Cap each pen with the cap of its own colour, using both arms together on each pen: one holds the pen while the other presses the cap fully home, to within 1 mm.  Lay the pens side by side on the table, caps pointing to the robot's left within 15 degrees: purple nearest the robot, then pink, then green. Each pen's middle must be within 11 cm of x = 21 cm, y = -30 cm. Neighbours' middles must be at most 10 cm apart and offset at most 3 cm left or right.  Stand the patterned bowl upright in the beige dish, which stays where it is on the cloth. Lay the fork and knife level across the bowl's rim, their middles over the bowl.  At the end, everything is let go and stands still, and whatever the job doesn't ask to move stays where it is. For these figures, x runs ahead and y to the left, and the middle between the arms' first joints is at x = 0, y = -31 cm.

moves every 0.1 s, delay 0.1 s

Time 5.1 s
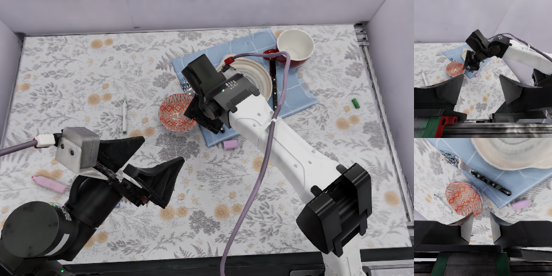C572 R493669321487593535585528456040 L477609285556509582578460452093

R499516508
R499512508
R499511507
R500513506
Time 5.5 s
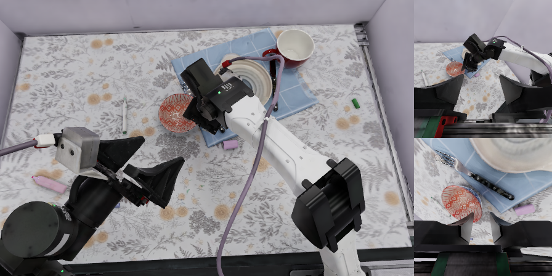C572 R492672322487593535585529456040 L477609285556509582578460452093

R500513506
R500514505
R501512505
R502509504
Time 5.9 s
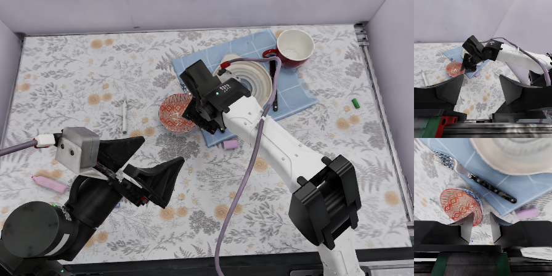C572 R491675323487593535585529456040 L477609285556509582578460452093

R502506503
R503505503
R503505502
R503505502
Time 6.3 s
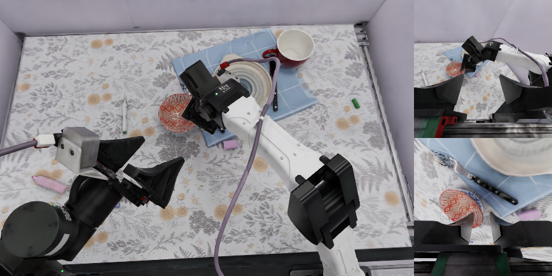C572 R491675324486592536585529456040 L477609285556509582578460452093

R503504502
R503502502
R502500502
R502500501
